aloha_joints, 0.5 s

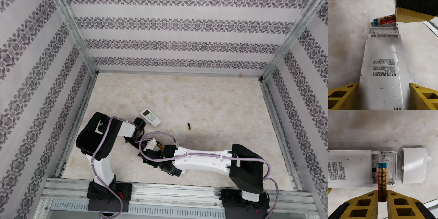R joints 76 112 79 -60 11 99, 116 22 52, 18 -9 -98, -39 -92 2, 9. L joints -20 107 41 -29 58 97, 173 95 13, -33 -78 -53, -92 39 1, 53. Camera -88 45 872, 53 3 -85, 5 -100 -1
[-0.348, 1.868, 0.710, -0.512, 1.014, 1.691, 0.57, 1.327, 1.953, 1.382, -1.049, 0.196, 1.728, 0.09]

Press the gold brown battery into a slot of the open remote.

[-0.341, 1.861, 0.700, -0.494, 0.995, 1.668, 0.41, 1.327, 1.972, 1.362, -1.014, 0.186, 1.728, 0.00]
